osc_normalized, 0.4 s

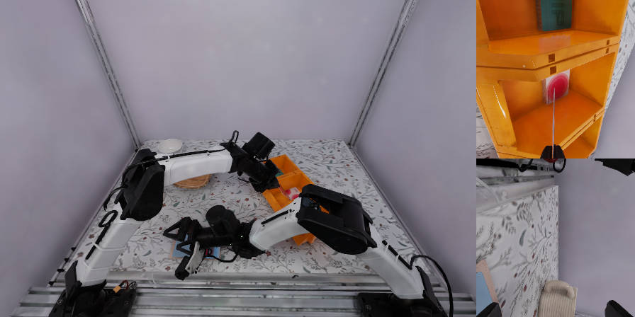R 153 216 74, 5 97 -26, 0 26 97, 80. L 343 -112 118, 22 -62 -75, 28 -70 66, 0. Camera -169 8 666, 77 2 -64, 2 -100 -1

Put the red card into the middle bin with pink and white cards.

[-0.005, 0.008, 0.013, 0.015, -0.001, -0.002, -0.79, -0.001, 0.001, -0.005, 0.000, 0.000, 0.000, 1.00]
